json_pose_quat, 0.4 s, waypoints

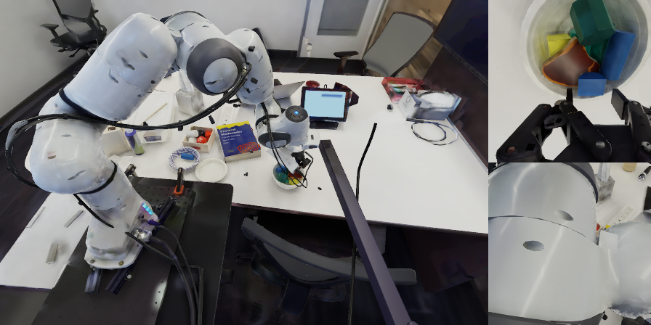R 368 -561 86, 24 -16 -96, 71 70 6, 53. Camera -322 -387 850, 66 5 -75, 8 -100 0
{"arm": {"position": [0.368, -0.561, 0.086], "rotation": [0.146, 0.384, 0.911, -0.028], "gripper": 0.053}}

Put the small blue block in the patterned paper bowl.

{"arm": {"position": [0.372, -0.561, 0.070], "rotation": [0.146, 0.382, 0.912, -0.026]}}
